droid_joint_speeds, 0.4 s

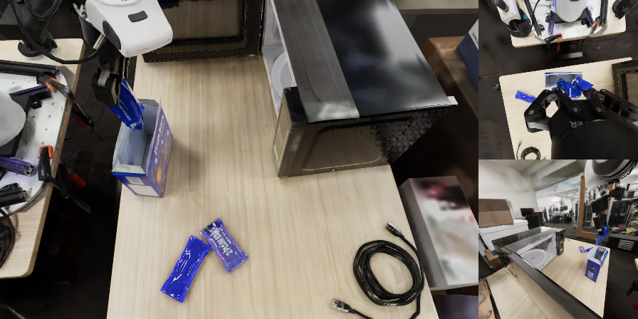R joints -30 -13 16 -139 3 110 -9, 365 -87 293, -30 4 -95, 13 99 0, 53. Camera 555 -446 705, 3 45 -89, 100 -6 0

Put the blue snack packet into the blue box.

[0.01, 0.19, 0.00, 0.01, -0.06, 0.05, 0.05, 0.40]
